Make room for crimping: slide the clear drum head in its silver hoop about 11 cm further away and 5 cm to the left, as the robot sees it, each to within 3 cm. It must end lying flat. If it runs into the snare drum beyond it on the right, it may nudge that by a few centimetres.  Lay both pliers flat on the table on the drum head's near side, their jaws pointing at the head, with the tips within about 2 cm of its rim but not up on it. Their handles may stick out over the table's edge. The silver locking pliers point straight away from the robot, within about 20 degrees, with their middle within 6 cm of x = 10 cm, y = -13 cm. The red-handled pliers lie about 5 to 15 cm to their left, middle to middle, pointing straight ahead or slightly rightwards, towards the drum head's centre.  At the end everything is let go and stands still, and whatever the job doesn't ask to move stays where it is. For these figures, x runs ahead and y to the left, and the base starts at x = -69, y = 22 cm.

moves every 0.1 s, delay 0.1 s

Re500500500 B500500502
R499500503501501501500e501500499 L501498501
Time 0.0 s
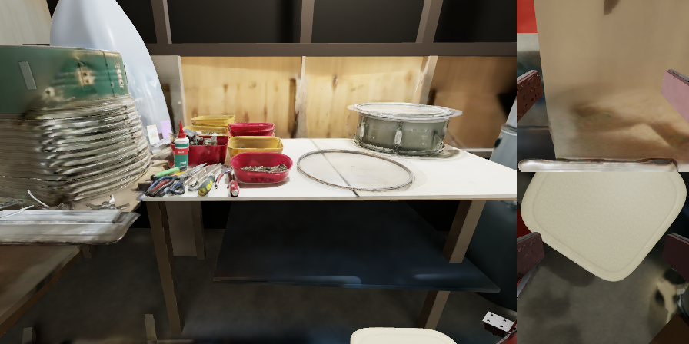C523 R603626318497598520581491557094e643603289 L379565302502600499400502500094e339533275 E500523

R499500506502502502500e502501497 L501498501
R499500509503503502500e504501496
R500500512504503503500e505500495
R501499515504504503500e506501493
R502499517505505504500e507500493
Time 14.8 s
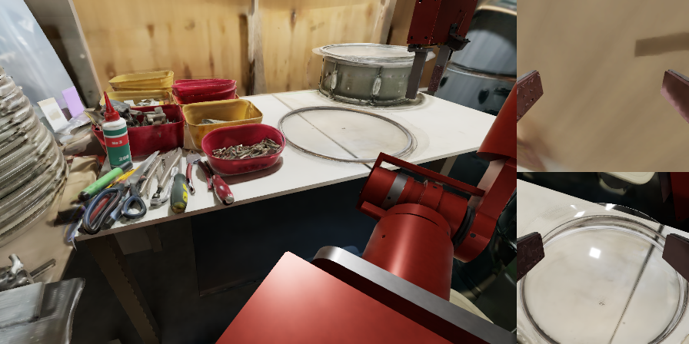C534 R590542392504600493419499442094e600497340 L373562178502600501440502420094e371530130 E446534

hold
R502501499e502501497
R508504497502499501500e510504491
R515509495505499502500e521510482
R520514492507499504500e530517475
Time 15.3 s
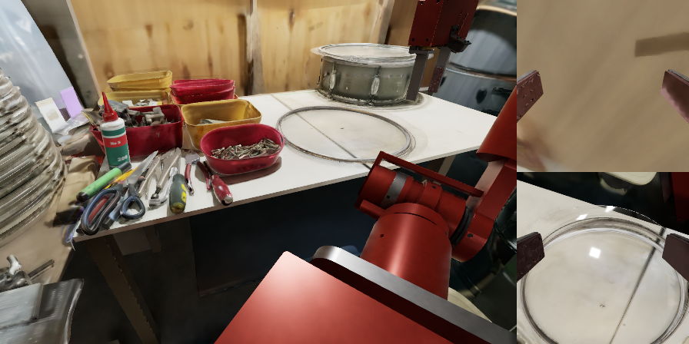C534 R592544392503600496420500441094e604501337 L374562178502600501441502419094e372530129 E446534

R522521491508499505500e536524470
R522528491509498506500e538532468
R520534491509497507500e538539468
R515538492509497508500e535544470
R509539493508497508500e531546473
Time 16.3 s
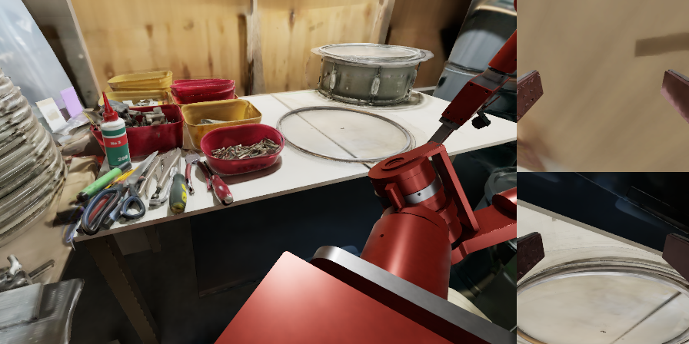C534 R603574385481596520425499434094e630533314 L374562178502600501441502420094e372530129 E446534

hold
hold
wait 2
R497503502498500497500
R495507504495501495500
R493510505494500494500
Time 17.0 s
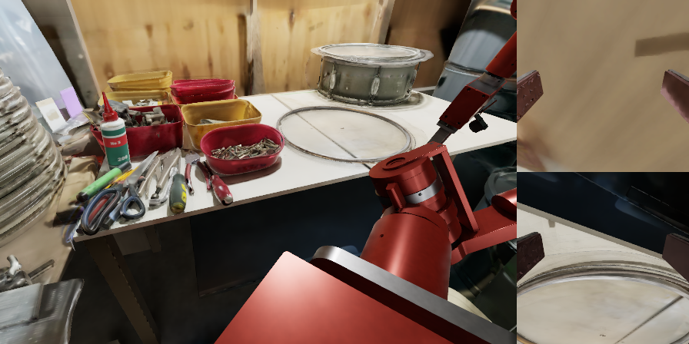C534 R602576386484597517425499434094e630533316 L374562178502600501441502420094e372530129 E446534

R493510506494500494500
R493509506493500494500
R494509505493500494500
R492507507495500495500
R491505509497500496500
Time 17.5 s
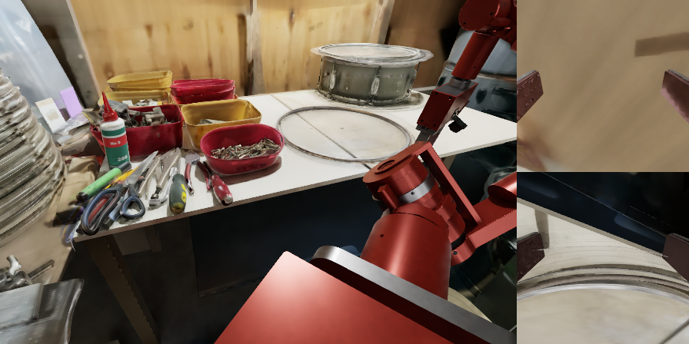C534 R598581389495600506425500434094e627526325 L374562178502600501441502419094e372530129 E446534

R493504507498500498500
R493502507
R492500510
R491500511
R494500507
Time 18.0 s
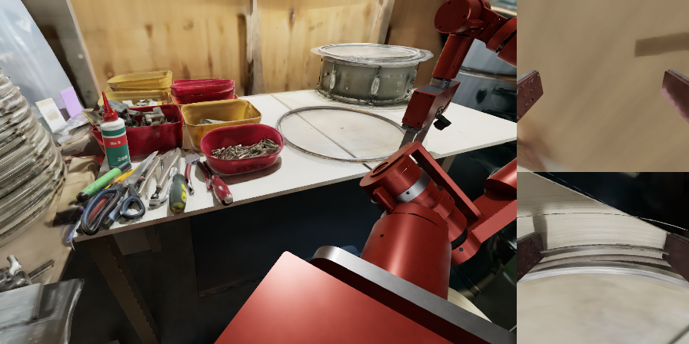C534 R594582393496600504425500434094e624524332 L374562178502600501441502419094e372530129 E446534

R493501506
R491501509
R491500511
R494500507
R494500507
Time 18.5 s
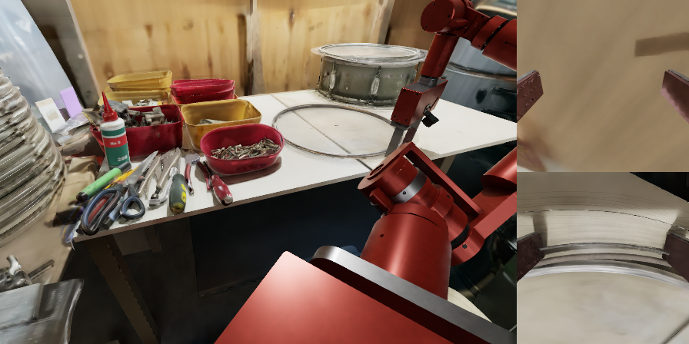C534 R591582397496600504425500434094e622522337 L374562178502600501441502419094e372530129 E446534

R492500510
R490500511
R490500510
R491500510
R491500510
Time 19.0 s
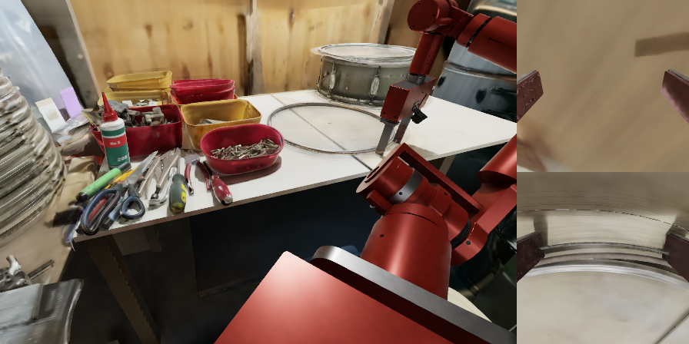C534 R586581403496600504425500434094e619520342 L374562178502600501441502419094e372530129 E446534

R491501510
R491501510
R490500511
R490500511
R491501510
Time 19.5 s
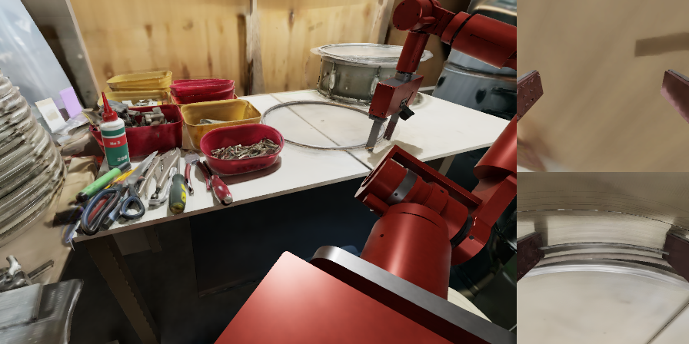C534 R581581408496600504425500434094e615518347 L374562178502600501441502419094e372530129 E446534

R493501507
R493500508
R492500510
R491500510
R490500510
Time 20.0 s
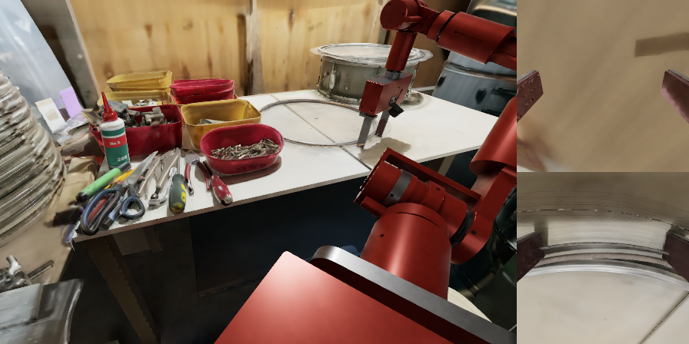C534 R577581413497600504425500434094e611516351 L374562178502600501441502419094e372530129 E446534

R497496504
R503491497
R505488494
R504490496
R502490498502501501500
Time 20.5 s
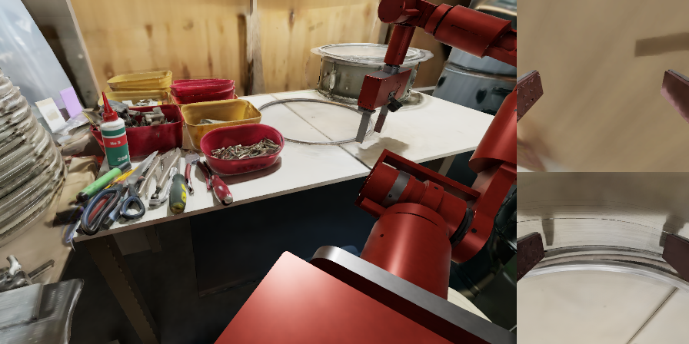C534 R577578413497600505425500434094e610515351 L374562178502600501441502419094e372530129 E446534

R501488498503502502500
R501486498503502503500
R502485498502502503500
R502485499502502502500
R501488499503502502500
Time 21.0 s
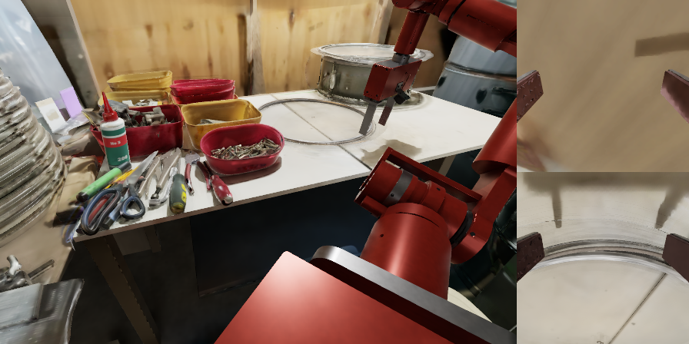C534 R578571412493599509423500437094e611514347 L374562178502600501441502419094e372530129 E446534

R501488498503502502500
R501486498503502502500
R501486499503502502500
R501491500
R501497500
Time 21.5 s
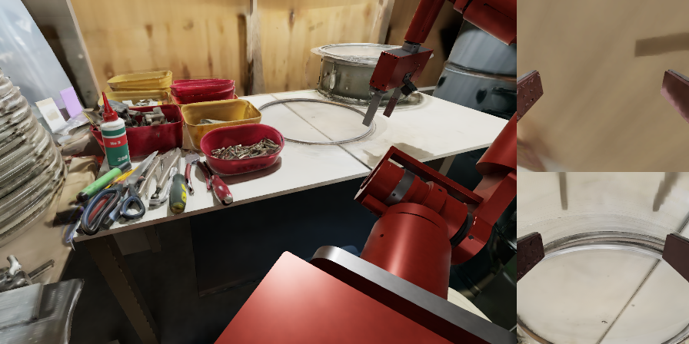C534 R578564412490598514421501439094e612512344 L374562178502600501441502419094e372530129 E446534

hold
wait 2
R499497500500502500500e498498500
R496489501501505500500e494491498
R490477502502509500500e487481496
R483467502503512500500e478473494
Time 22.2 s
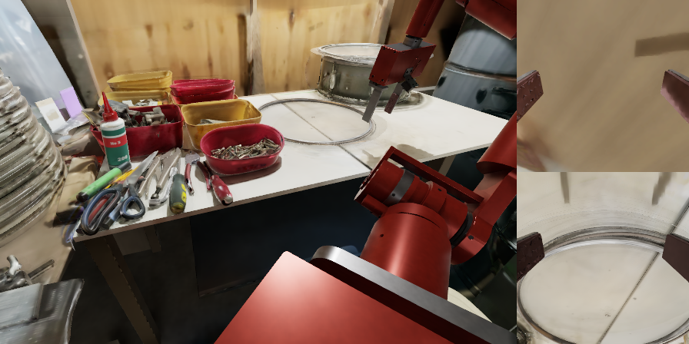C534 R577559412491598516416501445094e608508343 L374562178502600501441502419094e372530129 E446534

R475460502504514500500e470467493
R464454502505516499500e461463493
R449452501505516500500e451461494
R434454498505515500500e441462494
R420459494505514500500e433466494
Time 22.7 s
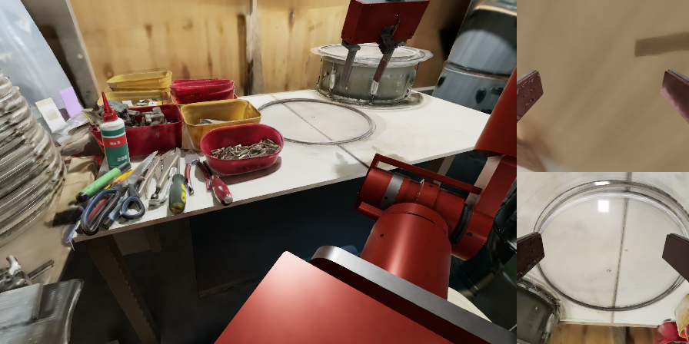C534 R554536412496596526404504472094e586491340 L374562178502600501441502419094e372530129 E446534

R406469489505512501500e427472494
R396482483503510502500e423480494
R389496475501508502500e418488495
R387511467499506501500e418497495
R390525458496505501500e421506494
